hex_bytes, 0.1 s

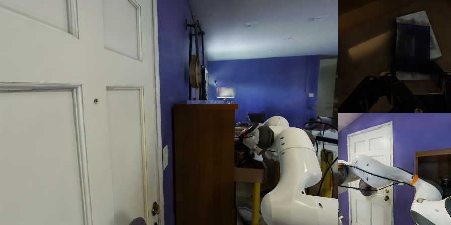R 483 587 1296, -43 83 35, 63 0 77, 53. Camera 106, 0 13 99, 100 3 0

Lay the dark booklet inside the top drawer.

800800800800800800DA5
